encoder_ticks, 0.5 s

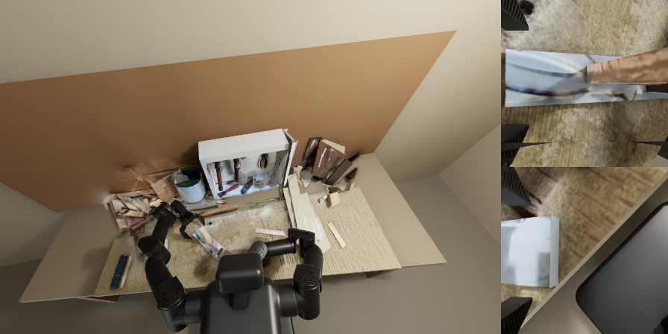R joints -51 -28 87 -128 50 -39 93, 179 34 6, 18 18 -97, -72 70 0, 108. L joints -65 41 -72 -39 13 -48 -98, 424 289 13, -35 -36 -86, -72 70 0, 108. Camera -57 -53 1244, 63 -3 -77, -8 -100 -3
1472,1726,3039,597,2616,1606,3104,108,1314,2513,1231,1607,2192,1500,931,108

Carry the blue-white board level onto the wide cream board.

1471,1726,3041,595,2617,1607,3104,68,1313,2510,1231,1613,2192,1499,930,68
